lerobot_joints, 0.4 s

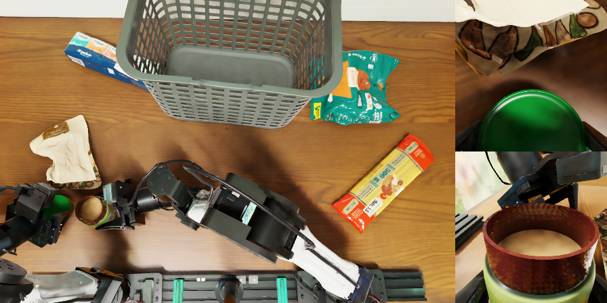R joints 62 141 69 64 -40 -5, 171 294 54, -20 97 -12, 98 20 0, 66. L joints 65 97 39 -36 39 93, 184 413 19, 55 -28 -79, -45 -89 0, 65. Camera 61 29 788, 33 -4 -94, -2 -100 3
{"right_j1.pos": 61.7, "right_j2.pos": 141.3, "right_j3.pos": 69.1, "right_j4.pos": 63.8, "right_j5.pos": -40.2, "right_j6.pos": -4.6, "right_grip.pos": 62, "left_j1.pos": 65.1, "left_j2.pos": 96.5, "left_j3.pos": 39.3, "left_j4.pos": -36.1, "left_j5.pos": 38.9, "left_j6.pos": 93.4, "left_grip.pos": 60}

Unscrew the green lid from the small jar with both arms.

{"right_j1.pos": 61.6, "right_j2.pos": 145.7, "right_j3.pos": 71.6, "right_j4.pos": 66.7, "right_j5.pos": -40.0, "right_j6.pos": -3.7, "right_grip.pos": 24, "left_j1.pos": 65.7, "left_j2.pos": 96.6, "left_j3.pos": 38.4, "left_j4.pos": -36.5, "left_j5.pos": 40.9, "left_j6.pos": 94.3, "left_grip.pos": 22}
